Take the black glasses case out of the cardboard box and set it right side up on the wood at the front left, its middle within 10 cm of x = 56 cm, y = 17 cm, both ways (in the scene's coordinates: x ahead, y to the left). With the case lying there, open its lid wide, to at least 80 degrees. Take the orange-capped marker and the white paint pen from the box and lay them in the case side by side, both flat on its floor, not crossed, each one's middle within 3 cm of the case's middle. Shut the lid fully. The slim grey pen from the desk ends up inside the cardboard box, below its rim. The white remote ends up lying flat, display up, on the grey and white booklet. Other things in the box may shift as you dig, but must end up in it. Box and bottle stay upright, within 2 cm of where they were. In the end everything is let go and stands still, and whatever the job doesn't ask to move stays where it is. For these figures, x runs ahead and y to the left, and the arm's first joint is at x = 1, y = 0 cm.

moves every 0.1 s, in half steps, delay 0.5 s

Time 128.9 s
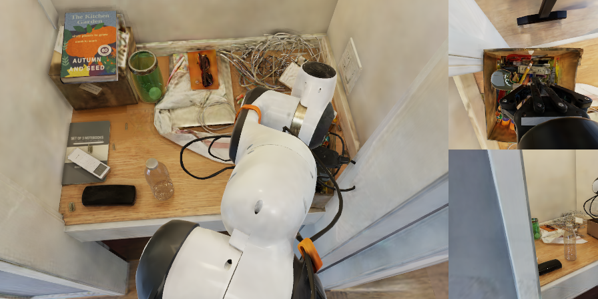C563 R541719347498598480401500511007e496606260

hold
hold
hold
hold
hold
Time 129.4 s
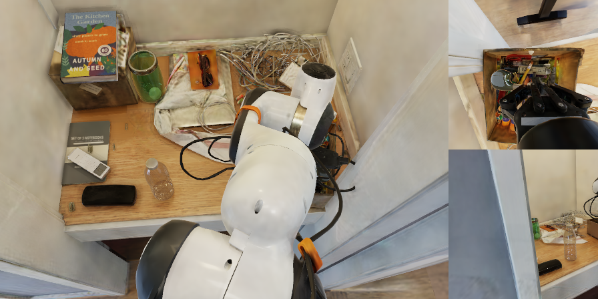C563 R541720347498598480401500512007e496606260

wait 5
R499498497500500500515
R500498500500500500515
R500498500500500500515
R502498501500500500505
hold
hold
hold
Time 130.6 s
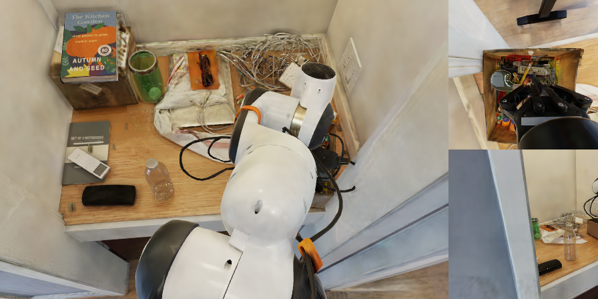C563 R540720346498598480401500512020e496605259

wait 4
R499478502
R498456504
R490422510503500499511
R481398514504500500511
R468386521507500499531
R457386524509500500523
R454404521509500500535
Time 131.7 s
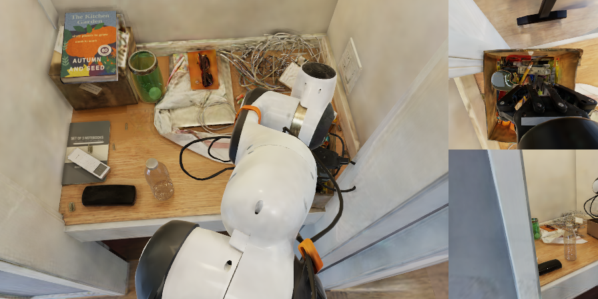C563 R541718347498598481401501512022e496604259

R456422514509500500526
R467456502504502502517
R478482495501502503507
R487500491
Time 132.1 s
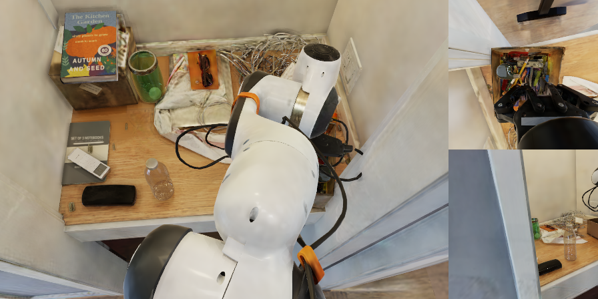C563 R538702352500599487401501511044e494598256

R490508492
R491506495
R493504496
R494502499
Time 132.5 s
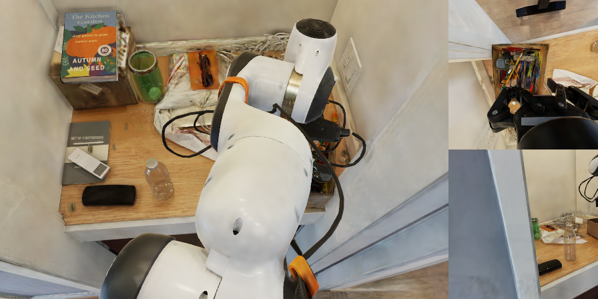C563 R534691355501600491401502511071e491593253

R496500500
hold
hold
hold
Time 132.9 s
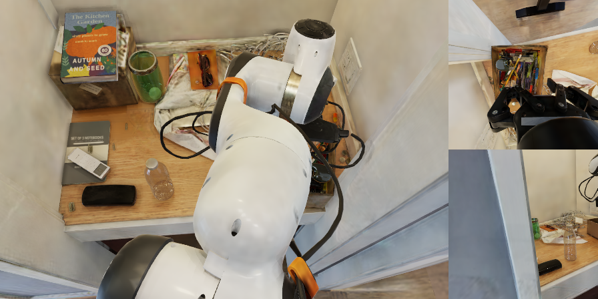C563 R533692354500600491401501511070e491592253

hold
hold
hold
hold
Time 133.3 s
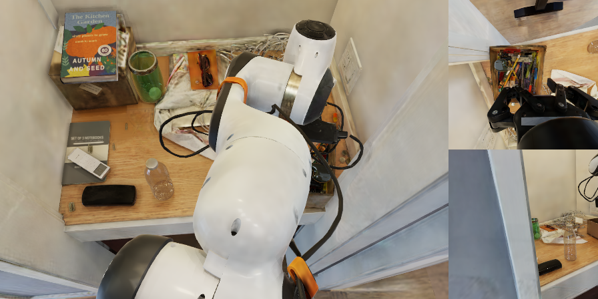C563 R533693354499600491401500512070e491592253

hold
hold
hold
hold
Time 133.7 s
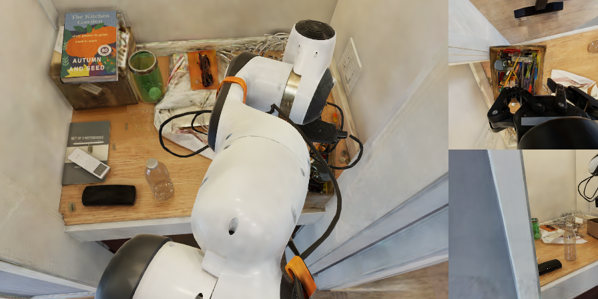C563 R533693354499600491401501512070e491592253

hold
hold
hold
hold
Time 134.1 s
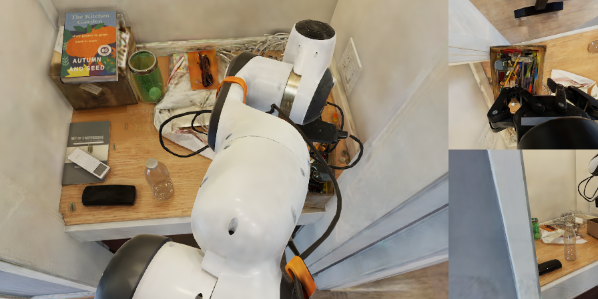C563 R533692354499600491401501512070e491592253

hold
hold
hold
hold
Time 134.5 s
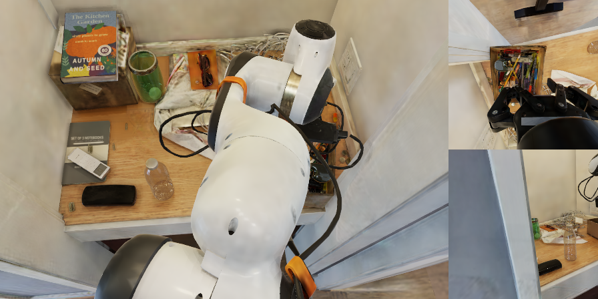C563 R533692354499600490401500512070e491592253

done
